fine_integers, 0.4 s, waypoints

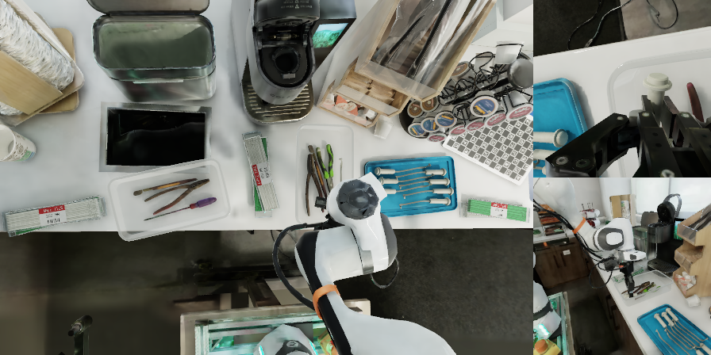R 411 -132 49, -8 -28 -96, 23 93 -29, 15. Camera 447 205 891, 6 -16 -98, -2 -99 16
41147,-13151,4861,-3776,-30445,4564,1456

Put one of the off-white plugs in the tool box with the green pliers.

41255,-13549,3174,-4086,-30373,4591,0
